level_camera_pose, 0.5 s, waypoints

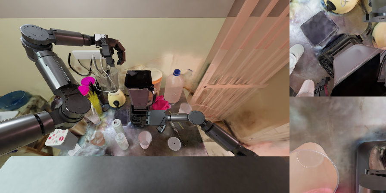R 67 676 316, 12 99 6, 79 -6 -60, 106, tips -60 -37 150, -92 -154 147, -71 -179 144, -6 -90 64. L -158 280 483, 21 87 -44, 21 40 89, 56, tips -58 79 132, -66 140 126, -46 169 130, -11 105 32. Base. Head 0 49. Camera 818, 0 75 66, 100 0 0
R517669329512599506579494440106t500500500i500500500m500500500r500500500 L461570371521587456521540589056t500500500i500500500m500500500r500500500 B500500500 E500500

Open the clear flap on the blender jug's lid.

R535667338515598510561499420112t500502500i499498500 L461570371521587456521540589057
